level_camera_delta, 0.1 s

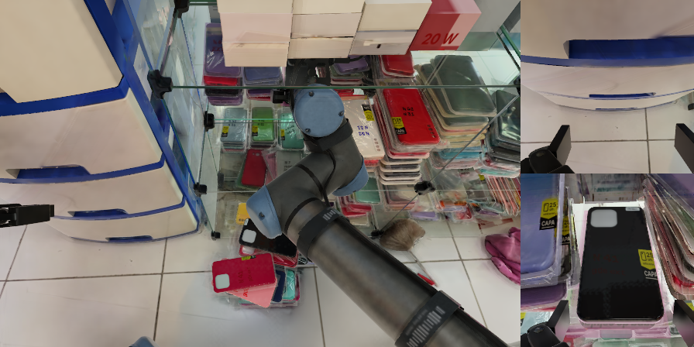R 102 541 536, 5 64 76, 100 0 -6, 88. L -415 490 201, 0 88 47, 100 -2 4, 88. Camera 916, 0 87 50, 100 0 0

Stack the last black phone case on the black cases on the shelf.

R492491441500500500500
